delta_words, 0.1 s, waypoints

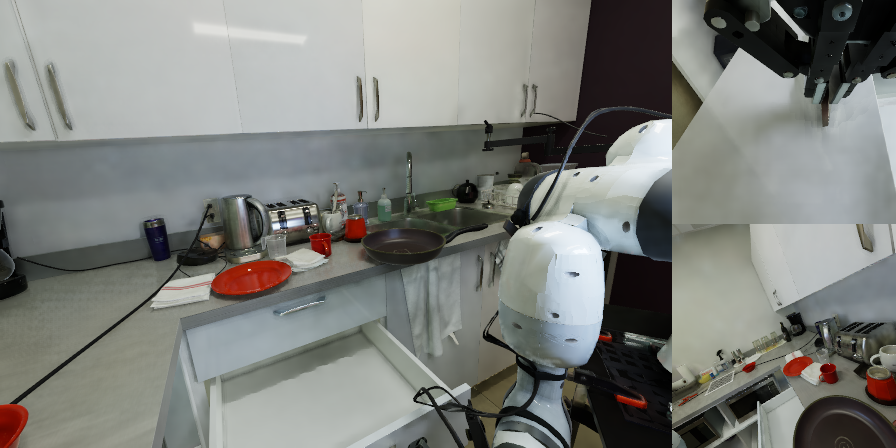R 87 647 446, -73 35 59, -26 -94 22, 10. Camera 380, -2 24 97, 100 8 0

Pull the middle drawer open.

R right 10 up 2 near 24 tipright 1 close 9
